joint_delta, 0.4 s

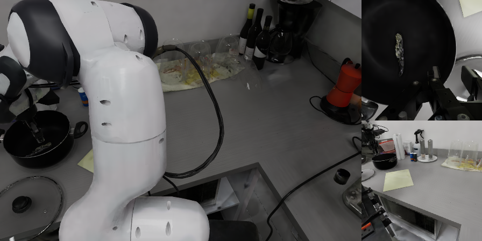R joints 2 25 46 -122 -27 139 -68, 390 427 176, 2 3 -100, -72 -69 -3, 35. Camera -176 -84 874, 69 2 -73, 3 -100 0

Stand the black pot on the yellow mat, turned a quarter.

R487472506465503523502501
